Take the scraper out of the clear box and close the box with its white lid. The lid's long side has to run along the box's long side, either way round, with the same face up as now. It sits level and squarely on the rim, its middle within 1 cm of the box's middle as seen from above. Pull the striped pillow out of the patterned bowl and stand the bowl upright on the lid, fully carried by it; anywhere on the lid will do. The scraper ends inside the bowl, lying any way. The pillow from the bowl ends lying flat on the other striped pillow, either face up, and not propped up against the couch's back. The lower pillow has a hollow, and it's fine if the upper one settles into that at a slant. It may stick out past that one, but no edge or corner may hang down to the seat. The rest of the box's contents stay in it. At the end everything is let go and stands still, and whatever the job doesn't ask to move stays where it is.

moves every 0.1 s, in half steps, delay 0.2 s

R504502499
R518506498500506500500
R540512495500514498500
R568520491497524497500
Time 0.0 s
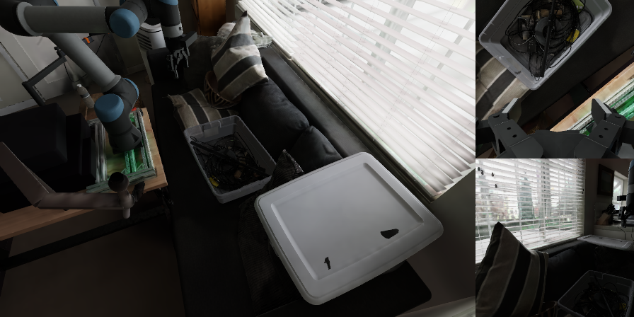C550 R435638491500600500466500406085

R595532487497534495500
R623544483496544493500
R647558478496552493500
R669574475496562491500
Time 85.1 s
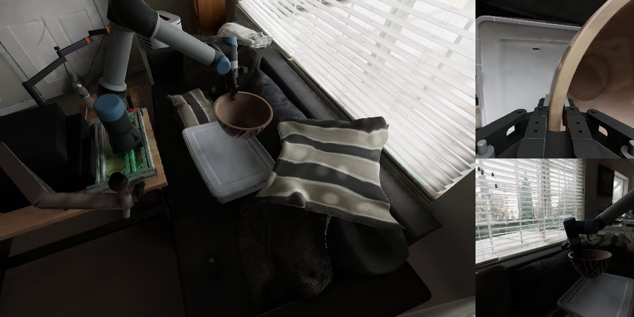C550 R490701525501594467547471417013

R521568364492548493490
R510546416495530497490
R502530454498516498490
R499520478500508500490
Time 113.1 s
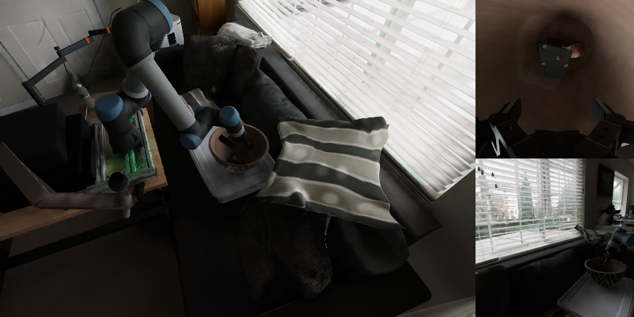C550 R503719461523591535424494565085

R506378482535498464500
R503420487522500477500
R500452492513500487500
R499476494507500492500
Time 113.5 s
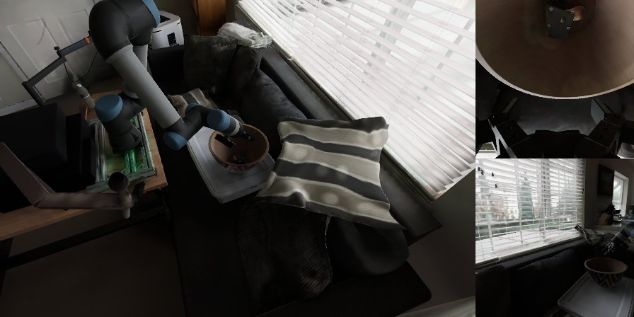C550 R505699458538576553422495562085

R498490498
R498496498
hold
hold
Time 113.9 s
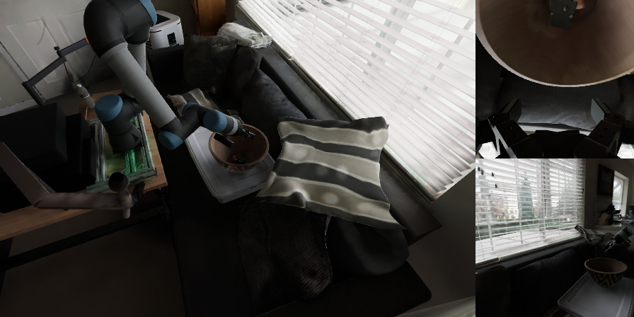C550 R505695458541572556422496562085

R499500504504500501500
R498500517511500504500
R495496534524502507500
R495488554541502511500
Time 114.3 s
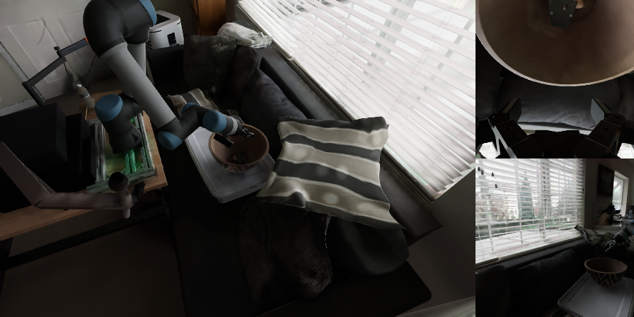C550 R505695458541571557422496562085

R495478573559504516500
R500466584576508520500
R507450589589512523500
R518436582600520527500
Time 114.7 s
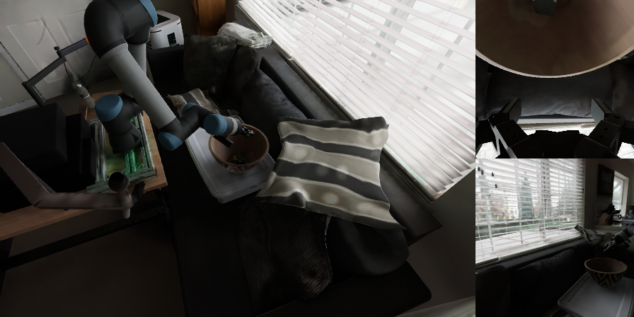C550 R504693464539563567422484561085

R531424567609528531500
R547416545616536536500
R565416516619544539500
R581424484618552542500
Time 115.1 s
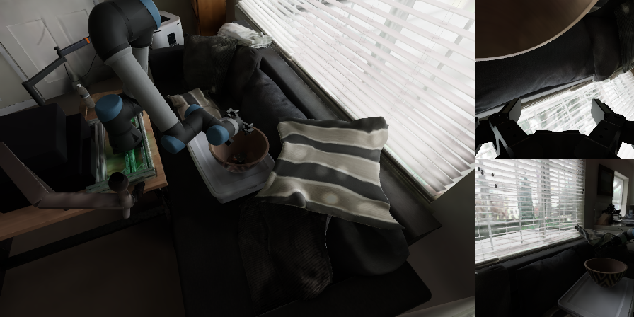C550 R505686474539537584430453553085

R592440453614560545500
R601460427606566546500
R600486404599568550500
R597510391589570550500
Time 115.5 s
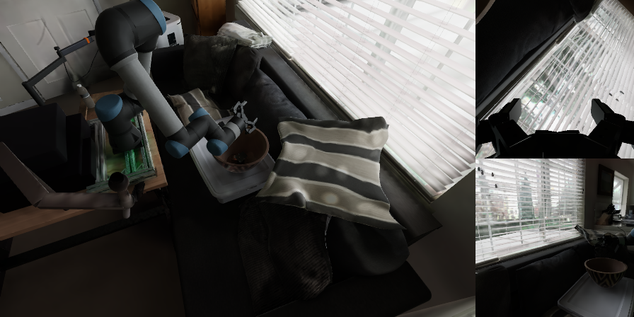C550 R514675475554502584449421534085

R585534385578568548500
R573550386568562547500
R557558397554554541500
R542558413543544536500
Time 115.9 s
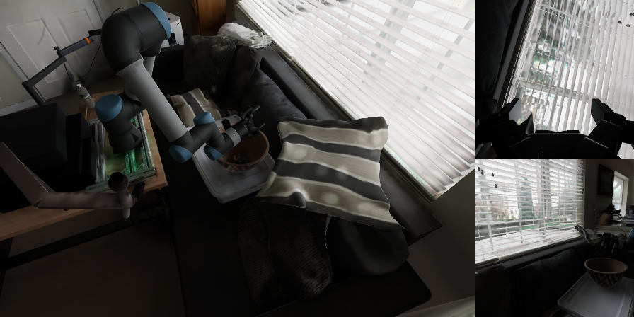C550 R525674463576486563473404511085

R529548436530532526500
R518534459518520518500
R511522477511512512500
R506514489506506507500
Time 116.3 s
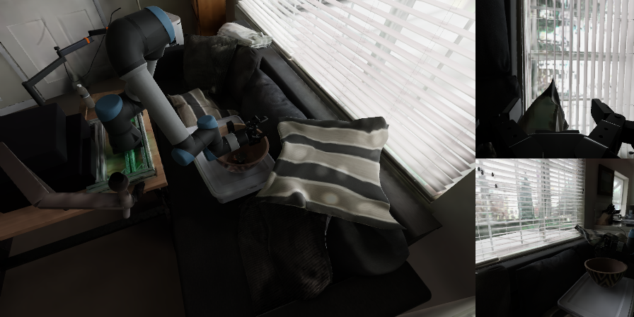C550 R531680452589488544488401496085

R505510495
R504508499
R502506500
R502506502
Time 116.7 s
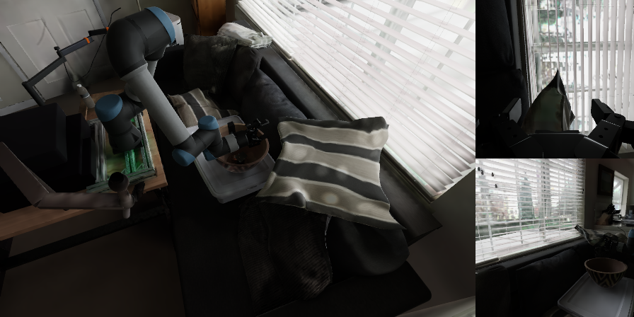C550 R531682450591490540492401493085

R500504502
hold
hold
hold
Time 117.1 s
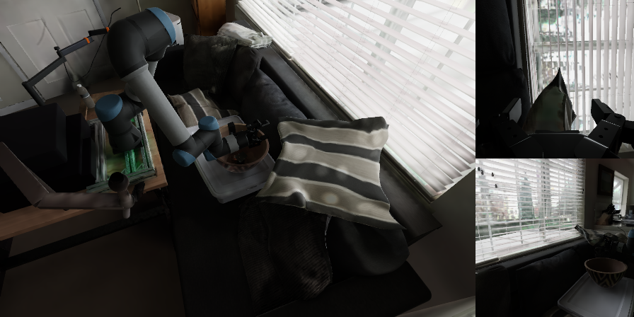C550 R532682449591490539492401492085

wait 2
R529494510
R593488533
R653480561
R667478572
R635482563
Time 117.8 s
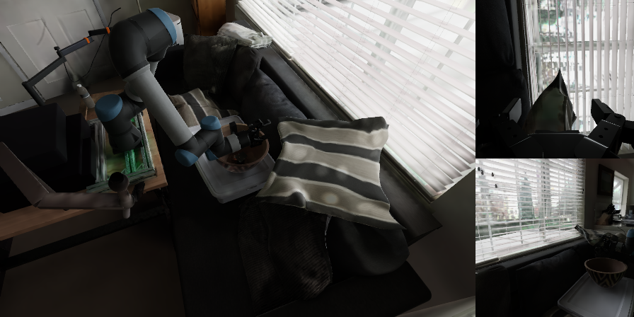C550 R536682451591490540492401492085

R590488546
R549492526
R523496513
R509498504
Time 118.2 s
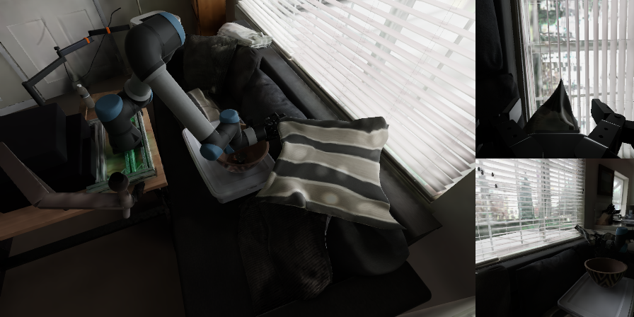C550 R553679459591490540492401492085

hold
R493502495
R490502494
R490502494
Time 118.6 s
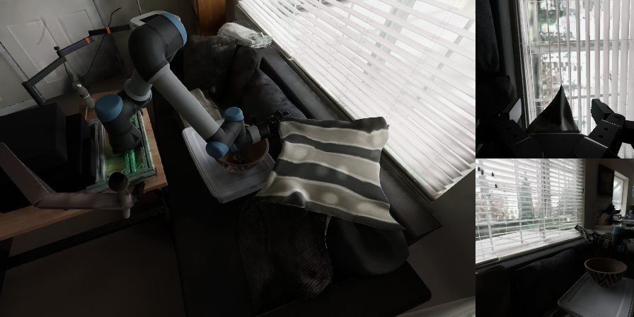C550 R556679460591490540492401492085

R492500493
R494498493
R497496497
R500496498
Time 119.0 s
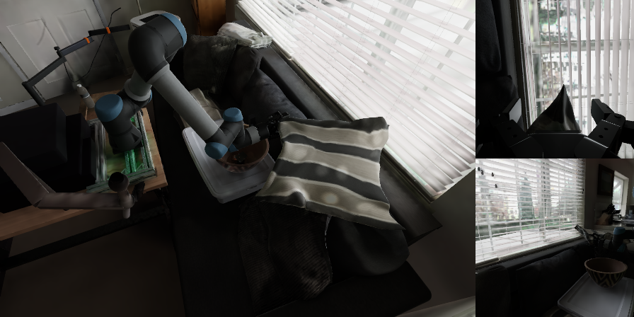C550 R555680460591490540493401492085

R502496500
R502496500
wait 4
R502500502502500500460
R500500502502500500460
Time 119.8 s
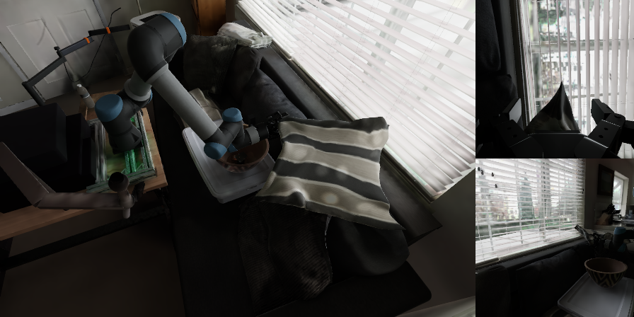C550 R554679459591490540492401492085

R500500502502500500460
hold
R500502502500500500460
R498504502500500500460
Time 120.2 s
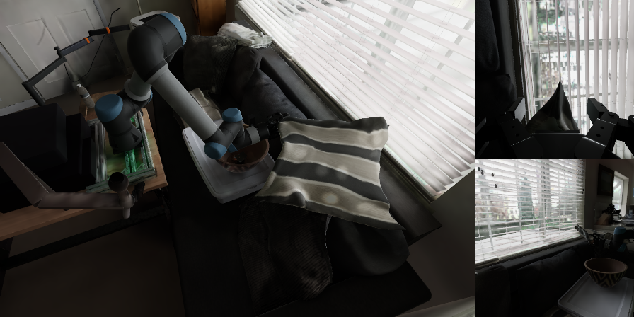C550 R554679459591489540492401492069

R498504502500500500460
R498504502500500500460
R498504502500500500461
R500504500500500500472
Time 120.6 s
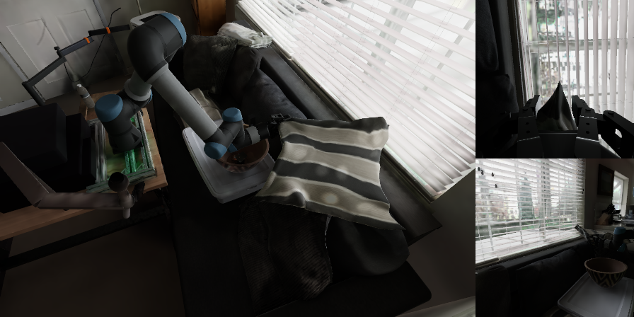C550 R555679459591489540492401492028

R500504500500500500473
R500504500500500500474
R500502500500500500474
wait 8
R492494500498500500490
R469474497491498498490
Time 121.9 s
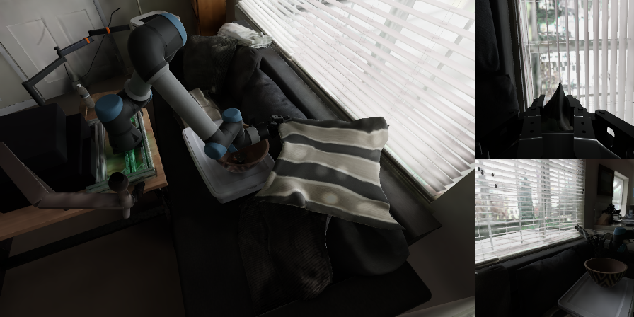C550 R554679459591489539492401492026

R432446497483496496490
R387412498474494491490
R341384504462490486490
R297368516453488482490
R331392514461490482490
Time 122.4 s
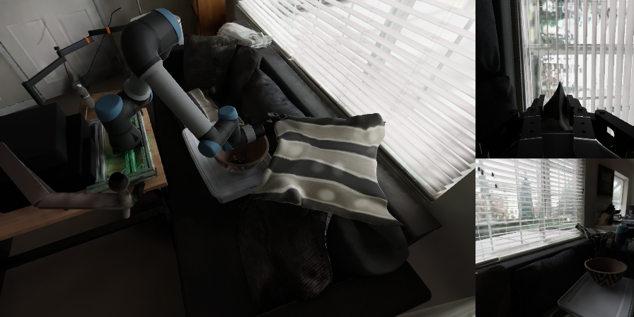C550 R547675459591491541491400497026

R304394531457488481490
R282406550452488478490
R252416573447486475490
R299436564456488479490
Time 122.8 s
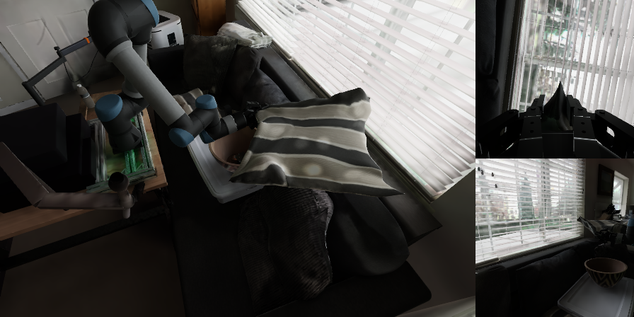C550 R525662461588493547485402513026

R292454580456488477490
R295474592456488477490
R293492603454486477490
R304506606456486477490
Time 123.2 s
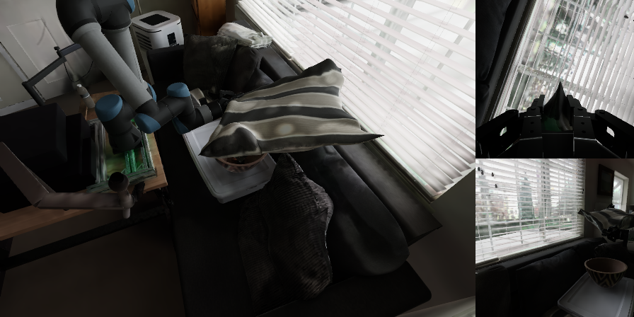C550 R499654470585494553475408529026

R333516598461488480490
R375518576470490484490
R421514550479494488490
R455508528488498492490
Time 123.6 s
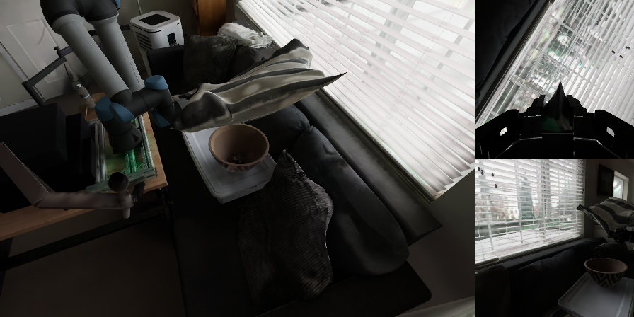C550 R475654482581497559466416543026

R478502513492498493490
R491498504
R496496501
R498496498
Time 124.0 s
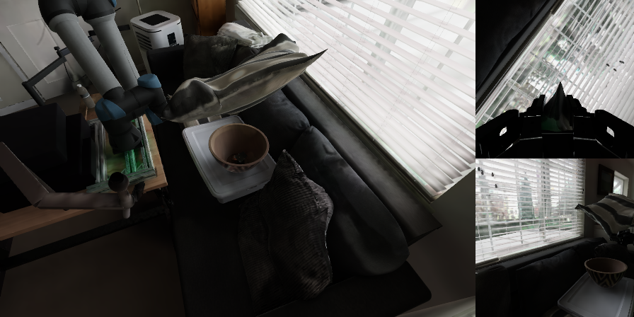C550 R468656487580498560463420547026

hold
hold
hold
hold
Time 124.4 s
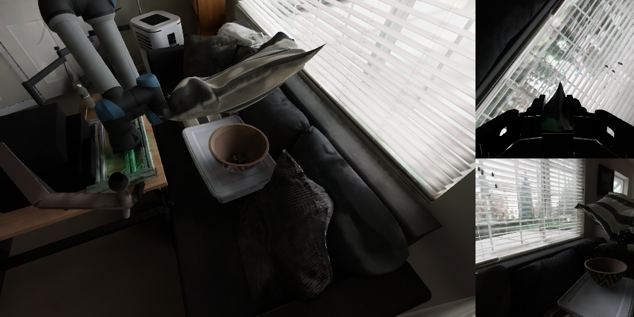C550 R467656487579498561461421548026

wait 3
R500502510502496502490
R493506534503484505490
R479514574507464513490
R461524619511440520490
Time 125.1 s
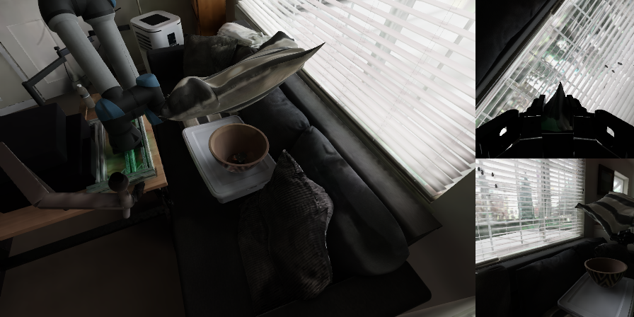C550 R467656487579498561461421548026

R433536662514416528490
R401550694514392538490
R366564712514374546490
R385554665508398537490
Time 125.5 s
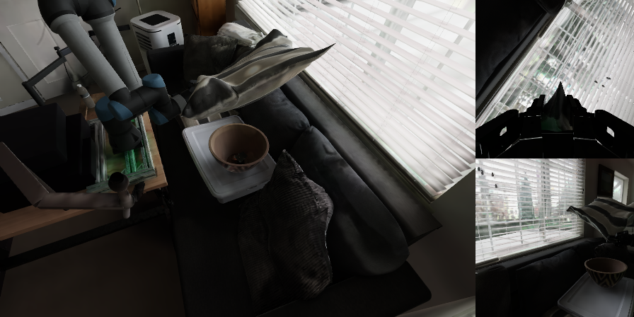C550 R463658499565500576458416536026

R355568661505386542490
R328580650500376547490
R294600643493360553490
R329584607493386542490
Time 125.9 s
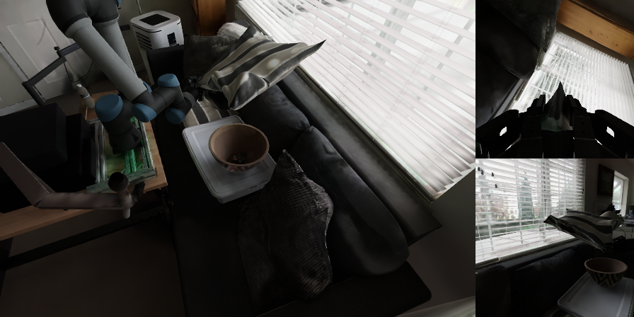C550 R449665522523503597462408512026

R312596586487380544490
R307606561481376543490
R294618541474366542490
R293628519470364541490
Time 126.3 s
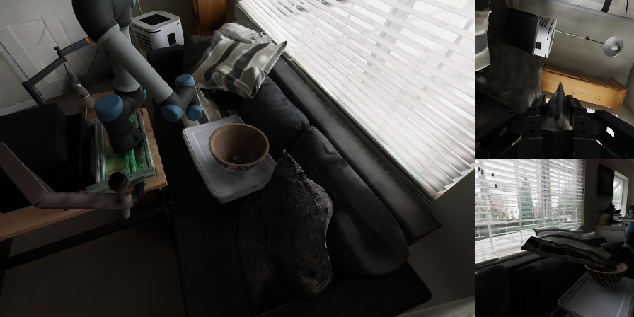C550 R427676536471505595478402498026

R309628499467370536490
R336618483468384530490
R372602475472402521490
R409576477479428515490
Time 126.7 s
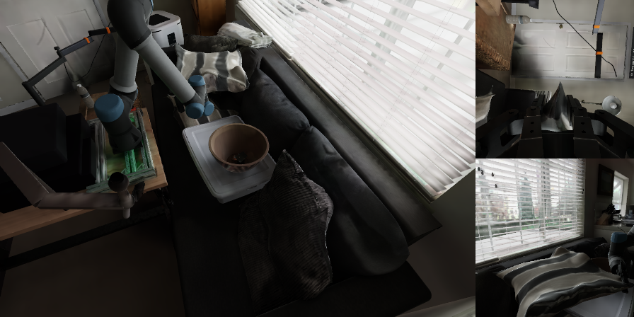C550 R403690540424505565496400502026

R443552484486452509490
R467530489491472506490
R483516496495486503490
R489508498498494500490
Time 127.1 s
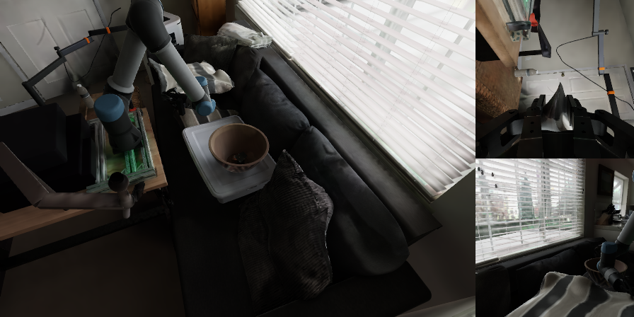C550 R390700537407504537500401511026

R494504499
R496502499
R496502499
hold
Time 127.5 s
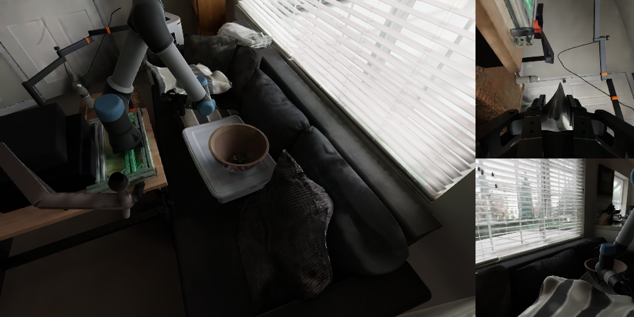C550 R389701537406504533500401512026

hold
hold
hold
hold
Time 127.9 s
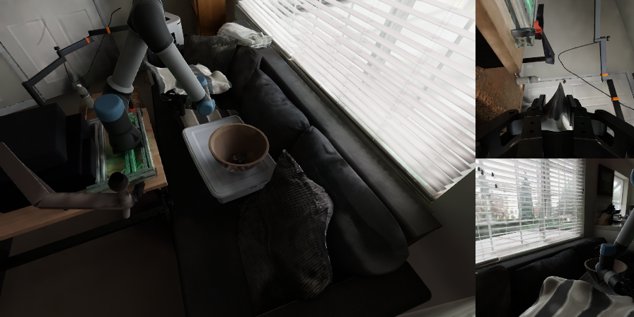C550 R389701537405504532500401513026

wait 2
R505510503499500506490
R511536504500500520490
R516562507499500533490
R516572507499500535490
R513558505500500529490
R509540504500500518490
R505522503500500510490
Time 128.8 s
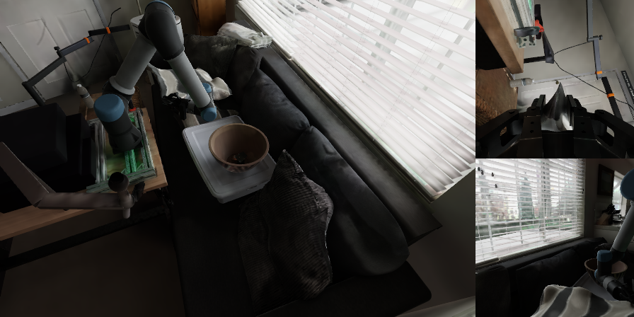C550 R390708537406492532513402513026

R502512502
R502506502
hold
hold
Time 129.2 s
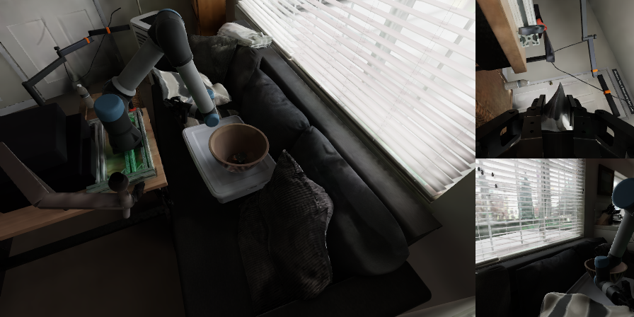C550 R390711537406488532517402513026

hold
hold
R500500500500500500540
R500498500500500500540
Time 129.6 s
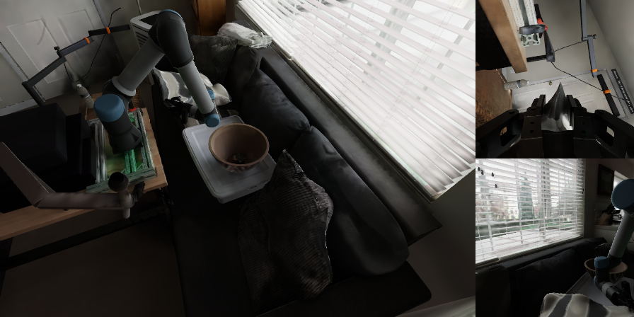C550 R391711538406488532517402513026

R500498500500500500540
R500498500500500500540
R500500500500500500540
R500500500500500500540
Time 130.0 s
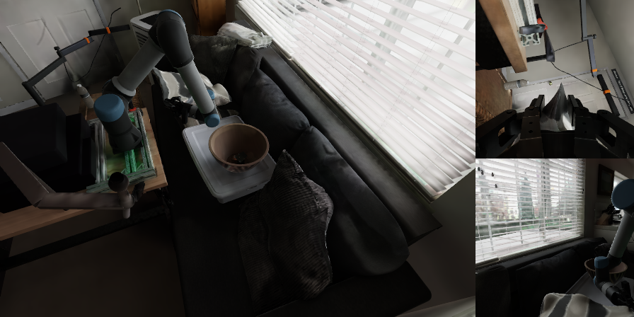C550 R391711538406488532517402513037

R500500500500500500527
R500500500500500500519
R500500500500500500517
R500500500500500500508
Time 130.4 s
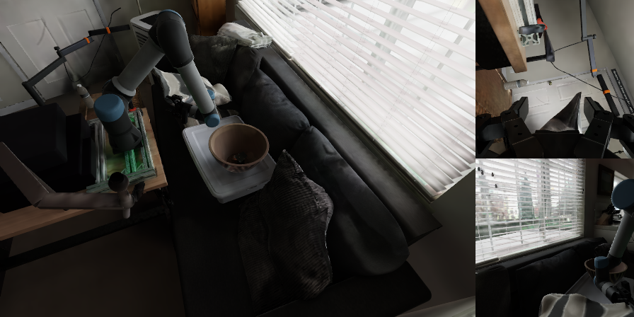C550 R391711538406487532517402513073

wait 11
R533470481
R600402433
R658328379
R644342389
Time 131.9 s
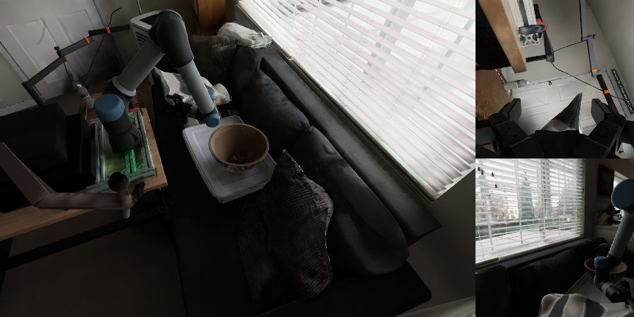C550 R392710537406487532518402513085

R632340383
R586388416
R553426443
R530458467
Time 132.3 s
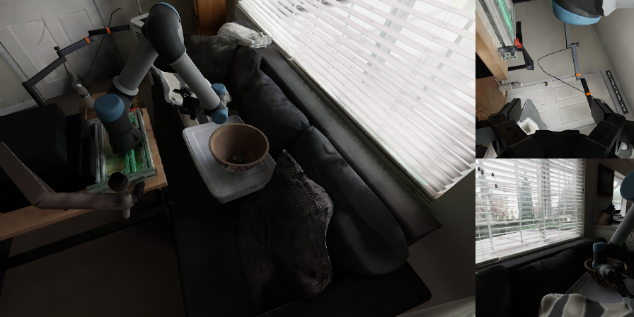C550 R408692525406487532518402513085

R515480482
R507492492
hold
R498506502
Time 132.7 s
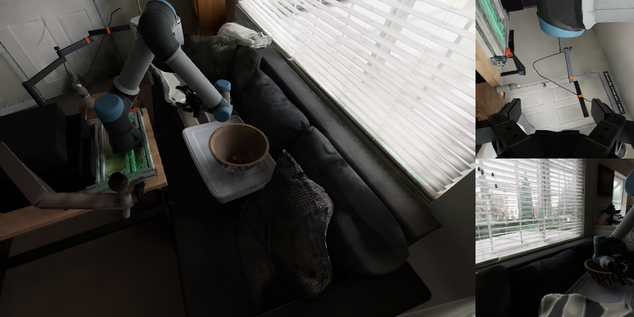C550 R414684519406487532518402513085

R497508505
R495508505
R495508505
R495506505
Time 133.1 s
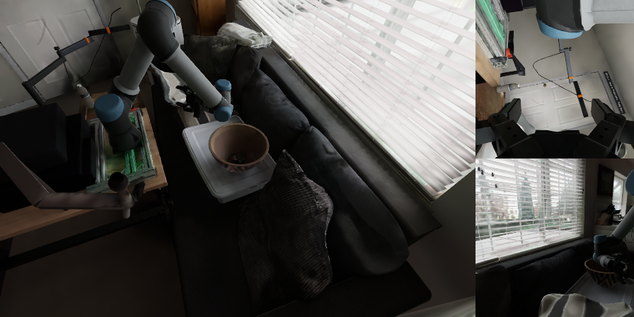C550 R414684519406488532517402513085

R497504505
R497502503
hold
hold
